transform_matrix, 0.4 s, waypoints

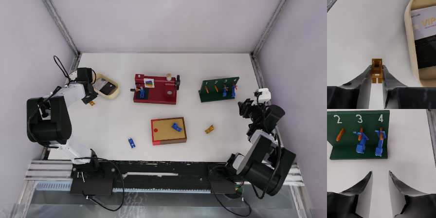R 305 -391 116, 96 13 -25, 14 -99 0, 24. L 352 394 65, 41 46 -79, 71 -70 -4, 14. Camera -147 -22 874, 48 2 -88, 2 -100 -1
right matrix: 0.252 0.136 0.958 0.305 0.036 -0.991 0.132 -0.391 0.967 0.001 -0.254 0.116; gripper: 0.024
left matrix: 0.570 0.713 0.408 0.352 0.543 -0.700 0.464 0.394 0.617 -0.043 -0.786 0.065; gripper: 0.014

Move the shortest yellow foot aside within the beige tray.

right matrix: 0.253 0.137 0.958 0.305 0.035 -0.991 0.132 -0.391 0.967 0.000 -0.255 0.116; gripper: 0.023
left matrix: 0.628 0.490 0.605 0.363 0.358 -0.872 0.335 0.394 0.691 0.006 -0.723 0.047; gripper: 0.000
